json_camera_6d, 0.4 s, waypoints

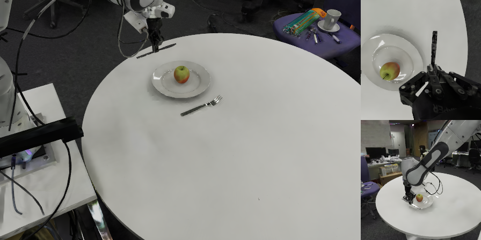R -110 -314 1313, 1 68 73, -54 -61 58, 9. Camera 852, 0 -68 -73
{"arm": {"position": [-0.110, -0.314, 1.313], "rotation": [-0.842, 0.400, -0.362, -0.540, -0.612, 0.579], "gripper": 0.009}}

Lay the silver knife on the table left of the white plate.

{"arm": {"position": [-0.105, -0.307, 1.397], "rotation": [-0.879, 0.346, -0.329, -0.478, -0.641, 0.601], "gripper": 0.000}}
